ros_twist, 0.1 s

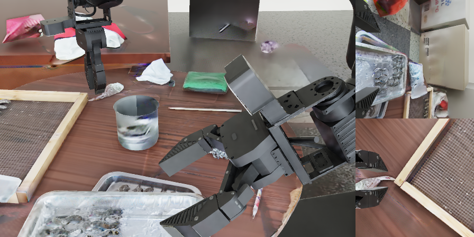R 561 -398 36, 0 0 -100, 37 -93 0, 34. L 486 230 152, 81 -12 -57, -15 -99 0, 108. Camera 530 592 487, -18 -85 -50, -98 20 0

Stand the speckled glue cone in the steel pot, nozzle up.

right_twist: {linear: {x: 0.001, y: 0.003, z: -0.018}, angular: {x: 0.03, y: -0.01, z: -0.02}}
right_gripper: {position: 0.034}
left_twist: {linear: {x: 0.000, y: 0.000, z: 0.000}, angular: {x: 0.00, y: 0.00, z: 0.00}}
left_gripper: {position: 0.108}
